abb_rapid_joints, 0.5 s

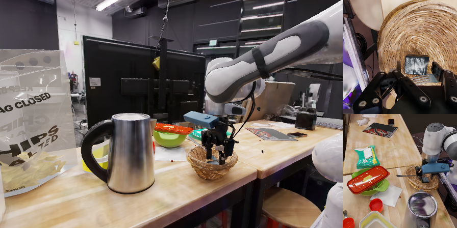R joints -25 -42 45 -152 30 115 96, 336 138 61, -2 -2 -100, 99 -16 -2, 62. Camera -21 618 323, 78 -60 -17, -61 -79 4
MoveAbsJ [-24.9,-41.8,45.3,-151.5,29.8,115.3,96.5], vmax, fine, tool0;
g_MoveTo 62.3;

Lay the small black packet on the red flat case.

MoveAbsJ [-25.2,-40.1,46.1,-153.1,31.5,119.6,95.9], vmax, fine, tool0;
g_MoveTo 58.4;
